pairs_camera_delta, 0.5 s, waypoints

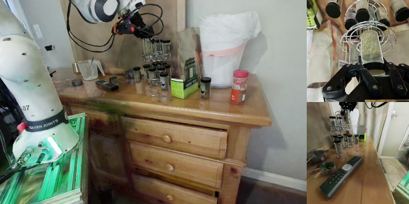R -21 -322 859, 51 43 75, -73 -24 63, 43. Camera 341, -9 -89 -45

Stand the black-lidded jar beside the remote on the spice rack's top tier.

position x=-1 y=+2 z=+5 rotation rx=+0.3 ry=-0.1 rz=+0.2 grip=-39
